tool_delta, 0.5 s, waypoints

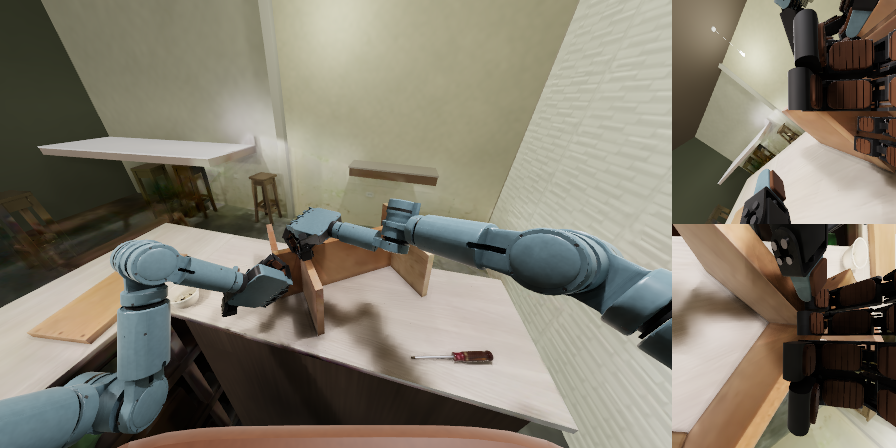R -102 386 489, -2 100 0, 53 1 -85, 0, tips -73 -89 89, -67 -95 101, -41 -92 86, -14 -82 62, 5 -92 53. L -225 411 447, -49 -13 86, 73 48 49, 109, tips -78 60 117, -102 181 108, -79 196 104, -12 82 60, 8 92 53. Base. Camera 561, 0 50 86, 100 0 0

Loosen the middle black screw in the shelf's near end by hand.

R500500500t500500501i500499501m500500500r500500499l500500499 L498503500498499500498i502497501m502497502r500500500l500500500 B500500500
